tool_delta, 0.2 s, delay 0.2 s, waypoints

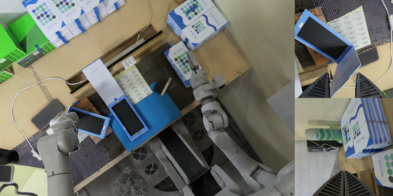R 192 1223 351, -24 35 91, 9 94 -33, 0. L -333 1181 60, -26 94 21, -91 -17 -37, 52. Camera 1403, 0 99 12, 100 0 0

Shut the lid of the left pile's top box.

R500500500500499499500 L536460514494495505504
